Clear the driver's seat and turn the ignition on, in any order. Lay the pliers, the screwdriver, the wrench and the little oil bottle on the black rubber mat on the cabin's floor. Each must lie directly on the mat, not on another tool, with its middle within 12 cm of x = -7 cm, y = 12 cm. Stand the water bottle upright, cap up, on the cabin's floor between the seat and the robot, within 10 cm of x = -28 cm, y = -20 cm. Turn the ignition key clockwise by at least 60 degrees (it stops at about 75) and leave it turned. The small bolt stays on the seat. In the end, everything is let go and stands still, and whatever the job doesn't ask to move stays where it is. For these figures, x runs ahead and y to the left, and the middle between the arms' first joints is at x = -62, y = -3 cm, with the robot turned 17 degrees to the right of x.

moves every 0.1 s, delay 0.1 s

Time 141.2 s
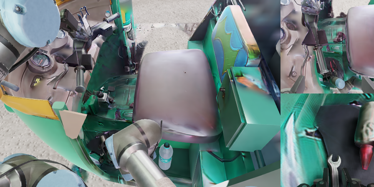C547 R425812397453581534571512569024 L437576383504587550600501490087

R500502500
R500503500
R500503500
R500502499
R500500500
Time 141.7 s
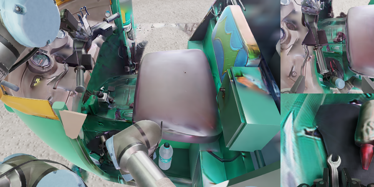C547 R425813397453581534571512569024 L437576383504587550600501490087

hold
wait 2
R500500500500500500476
R500499500500500500476
R500499500500500500477
R500499500500500500488
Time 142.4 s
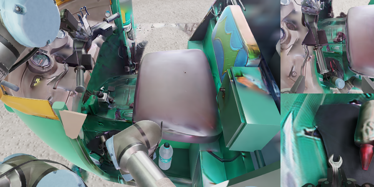C547 R425813397453581534571512569013 L437576383504587550600501490087

R499499500500500500488
R499499500500500500488
R499495500
R498491501
R496485504502499498490
R493483507504498497490
R491485509506497495490
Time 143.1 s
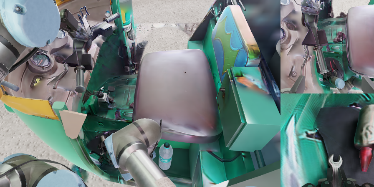C547 R424809398454582535571510570013 L437576383504587550600501490087

R490489510507497495490
R489491511507496494490
R492493508505497496490
R491495509505496495490
R490497510506495495490
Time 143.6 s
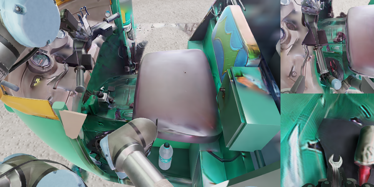C547 R420805401459582540568498574013 L437576383504587550600501490087

R488497512508494494490
R491500509506495495490
R493502507505495496490
R493504507504495496490
R494505506504495497490
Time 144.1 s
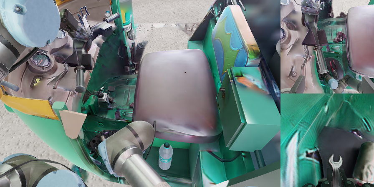C547 R416805406461581544561486578013 L437576383504587550600501490087

R494504506504496497490
R495504505504496498490
R496503504503497498490
R497505503501497499490
R497505502
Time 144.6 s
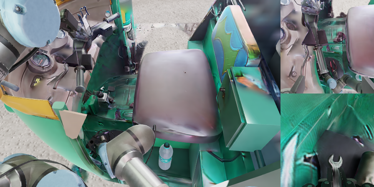C547 R414806409462580546555480581013 L437576383504587550600501490087

R497506502500497500490
R498505502
R499504502
R499504502500499500490
R499504502
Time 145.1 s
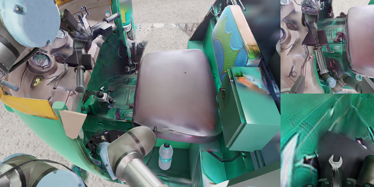C547 R412808410460580545553479583013 L437576383504587550600501490087

R499504501500498500490
R500503501
R501503500
R501504500
R501504500
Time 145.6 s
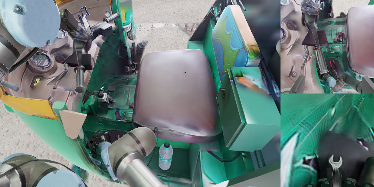C547 R412809410460580545551479583013 L437576383504587550600501490087

R501504500
R501504500
R501504500
R500504500
R501504500
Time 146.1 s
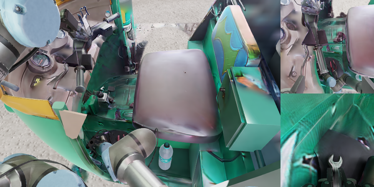C547 R412810410460580545551479583013 L437576383504587550600501490087

R501504499
R501503499
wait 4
R501503499
R501504499
R501503500500500500514
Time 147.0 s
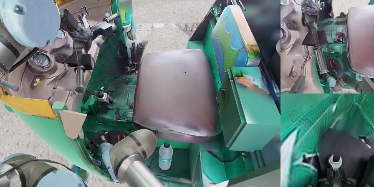C547 R412811410460580545551479583013 L437576383504587550600501490087

R501501500500500500514
R501501500500500500514
R500501499500500500507
hold
hold
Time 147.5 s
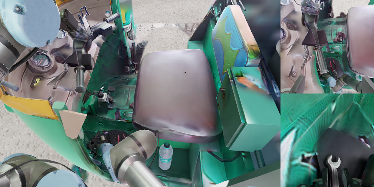C547 R412812410459580545551479583026 L437576383504587550600501490087

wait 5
R501495498
R501489497
R503485495
R503484496
R511476491500502501500
R517468487501503502500
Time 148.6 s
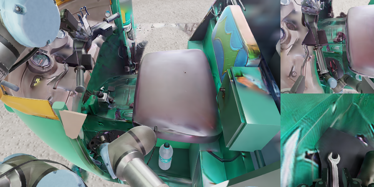C547 R414808408460580544551479583026 L437576383504587550600501490087

R527460483500507504500
R533460481500509506500
R540459480499511508500
R542459480499512508500
R543458481498513507500
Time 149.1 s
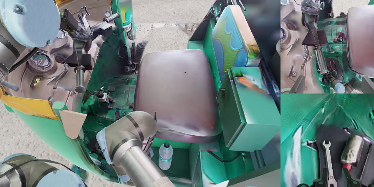C547 R429792398459577549562485577026 L437576383504587550600501490087

R543458482497513507500
R543455484496513506500
R542454485494514505500
R538450486493515504500
R538449488493516503500
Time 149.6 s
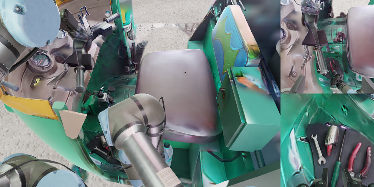C547 R448773390463578551578496562026 L437576383504587550600501490087

R535447488494516501500
R534446488494517500500
R532445488494518499500
R532445488494518499500
R531445488496518498500
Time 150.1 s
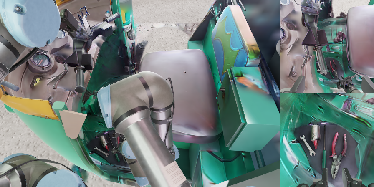C547 R464749383476583551592502540026 L437576383504587550600501490087

R531445488496518498500
R530444487497519498500
R530443487498519498500
R530444486500519498500
R530445486500519498500
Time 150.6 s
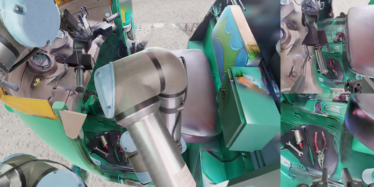C547 R479725377494586550599500511026 L437576383504587550600501490087

R530445486501519499500
R530445486502518499500
R529448486503517500500
R527452486503516500500
R523458488503514500500
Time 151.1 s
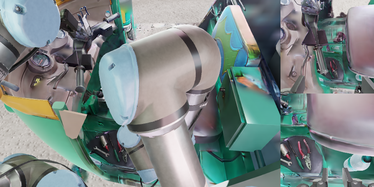C547 R492701370510585551598499482026 L437576383504587550600501490087

R521462489503512500500
R518469491503510500500
R516472492503509500500
R509484496502505500500
R503492499
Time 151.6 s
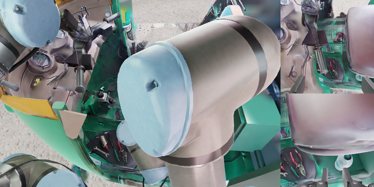C547 R501686366519583552594500466026 L437576383504587550600501490087

hold
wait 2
L499498503500499500500
L495494513500494502500
L490487529501488503500
L484480545502481505500
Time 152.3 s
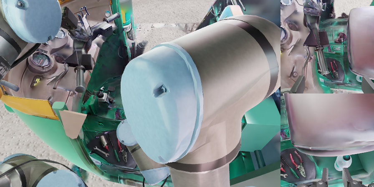C547 R502685366520583552594500465026 L436575385501587550600502495087

L481475558503477506500
L477472570505472508500
L476471580507470510500
L476471589510468511500
L477473594513467511500
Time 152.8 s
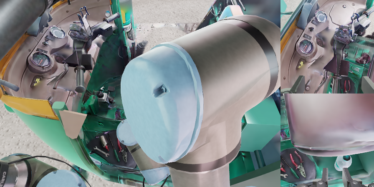C547 R502685366520583552594500465026 L427563415471581551593512534087

L478477596516468512500
L481481596519469513500
L485487594520472513500
L489492589521475512500
L491497582521479512500
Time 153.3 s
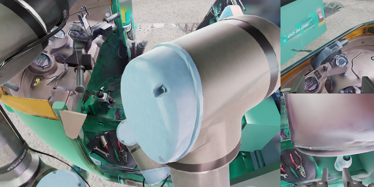C547 R502685366520583552594500465026 L419554458433558546563511577087

L494501572520483512500
L497505562518486511500
L499507549515489509500
L500506536512493507500
L500504522508496504500
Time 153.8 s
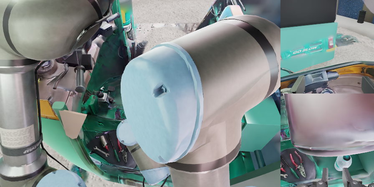C547 R502685366520583552594500465026 L417555487415532541542496591087

L500502510504498502500
L499501503
hold
hold
hold
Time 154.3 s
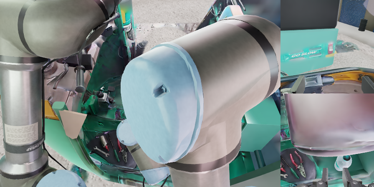C547 R502685366520583552594500465026 L417555491413528540540492591087

L495510502499499498500
L483535504498495492500
L467569504496488485500
L454598498495481479500
L447613487495474476500
L446615475495470476500
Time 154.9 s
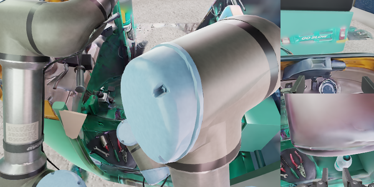C547 R502685366520583552594500465026 L405581491415546524522491597087

L452603466495468479500
L463582466495472485500
L478551475497480491500
L490523488498491496500
L498505496
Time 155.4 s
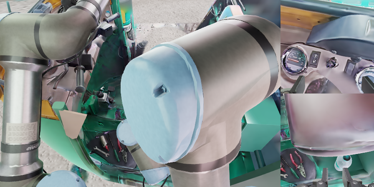C547 R502685366520583552594500465026 L387619479427567487480497598087

hold
hold
hold
L497503498499500500460
L495505496498500499460
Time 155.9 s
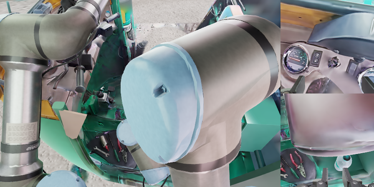C547 R502685366520583552594500465026 L387620478428568486479497598087

L492506495497500499460
L493506495496500499460
L493506495496500500460
L493507495496500500460
L492506494497501501465
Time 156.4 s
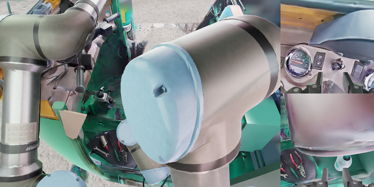C547 R502685366520583552594500465026 L384622476428568483479502598026

L493506495497501501482
L493505495497501501492
L493503496497500500500
L491506495496501500500
L493506497497501499500
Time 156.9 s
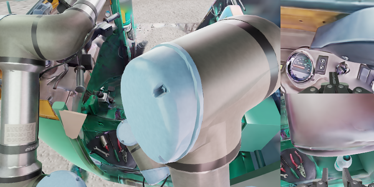C547 R502685366520583552594500465026 L381625474428566480480507598000

L493505497497501500500
L493504497497501501500
L491505496496501502500
L493505497497501502500
L493506497497501502500
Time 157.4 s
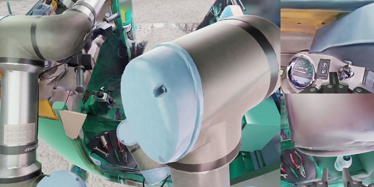C547 R502685366520583552594500465026 L378627472427564478481512598000

L492506497497501501500
L491506497496501501500
L492505498497501501500
L492505499496501501500
L491505499496502501500
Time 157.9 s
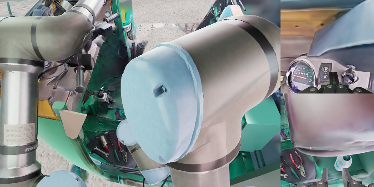C547 R502685366520583552594500465026 L374629471425562476483517597000

L490505499496502501500
L492505499497502501500
L492504499497501500500
L493505499497501500500
L493504500497501500500
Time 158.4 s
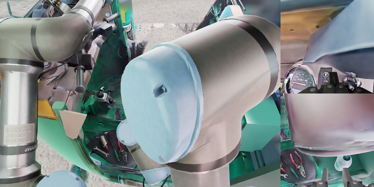C547 R502685366520583552594500465026 L371631470424560474485522596000

L494504501498502500500
L495504503498503500500
L497502504498504499500
L499498506499504499500
L500499506499503499500
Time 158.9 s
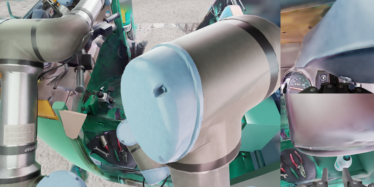C547 R502685366520583552594500465026 L369633472423559475489526596000

L500498506498504499500
L500498507498505498500
L500500507496506498500
L501501506496506498500
L501500504497504499500
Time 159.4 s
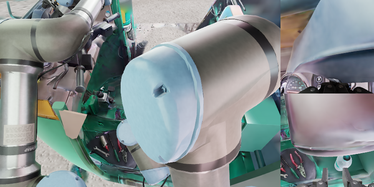C547 R502685366520583552594500465026 L368633474423560479496529595000

L501501504497504499500
L501500504497504498500
L502500504497505498500
L502501504497505498500
L502501503497504498500
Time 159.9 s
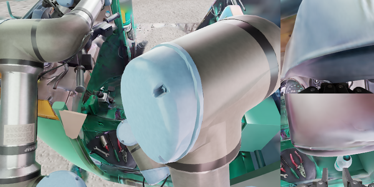C547 R502685366520583552594500465026 L368633476423561481504534594000

L502499503498503499500
L502500503498502499500
L501501502498503499500
L502501503497503498500
L502502502498503498500
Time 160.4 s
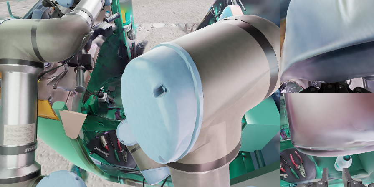C547 R502685366520583552594500465026 L369633477423562482508538592000

L502500503498503499500
L501502502497503499500
L501500502497503499500
L502500502497503498500
L502502501498503498500
